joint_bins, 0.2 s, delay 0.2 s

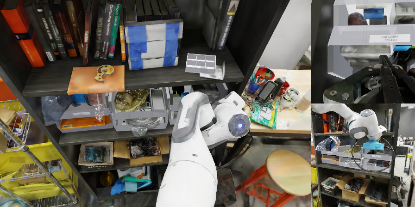R joints -7 -18 -10 -136 48 158 -64, 580 -165 352, 74 9 -66, -11 99 1, 0. Camera -16 3 1053, 63 8 -77, 13 -99 1

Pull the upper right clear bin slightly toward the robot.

128 128 128 128 128 128 128 0
